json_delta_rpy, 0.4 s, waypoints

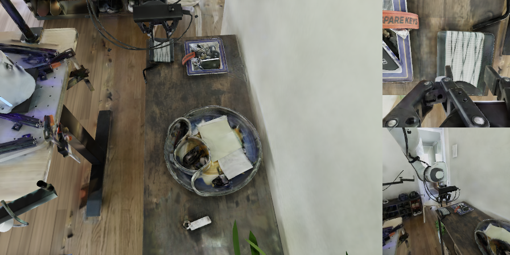R 499 140 82, 0 0 -100, -100 -2 0, 46. Camera 564 -526 700, 3 45 -89, 100 -6 0

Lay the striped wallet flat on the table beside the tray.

{"arm": {"position": {"x": -3.3, "y": 14.3, "z": -63.4}, "rotation": {"roll": 0.1, "pitch": 0.3, "yaw": -1.5}, "grip": 1.00}}
